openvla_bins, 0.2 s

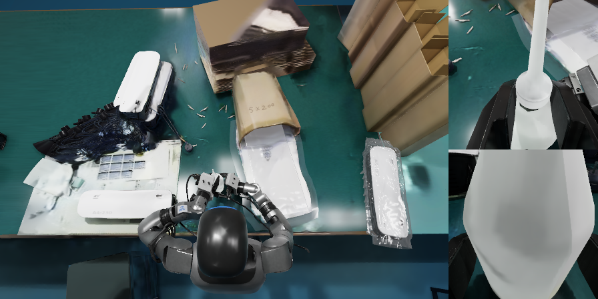R -38 148 988, -94 -11 32, 25 -87 42, 74. L -39 106 905, 33 -59 74, 93 31 -17, 26. Camera 1007, -1 -42 -91

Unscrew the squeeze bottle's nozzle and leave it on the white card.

128 128 128 128 128 128 194 128 125 121 128 127 127 0
